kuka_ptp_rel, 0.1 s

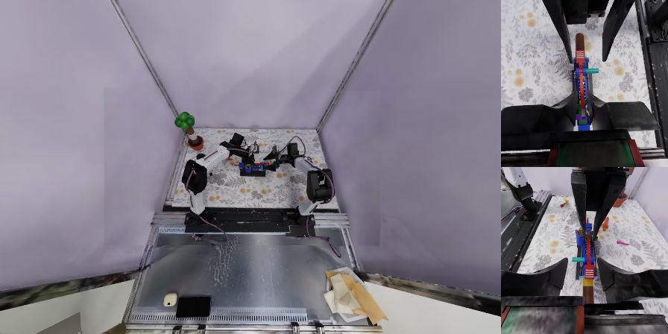R joints 8 96 58 -12 -77 -51, 324 -97 155, 1 99 -17, 100 0 3, 67. L joints -31 110 89 -33 47 44, 342 -23 148, -3 -83 -56, -100 3 1, 19. Camera -175 -4 972, 50 0 -87, 1 -100 0

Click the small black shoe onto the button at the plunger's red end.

R: PTP_REL {A1 -0.01, A2 0.05, A3 0.05, A4 -0.17, A5 -0.07, A6 -0.13}
R: GRIP(66.4)
L: PTP_REL {A1 0.04, A2 -0.12, A3 -0.23, A4 0.26, A5 0.02, A6 -0.11}
L: GRIP(19.0)
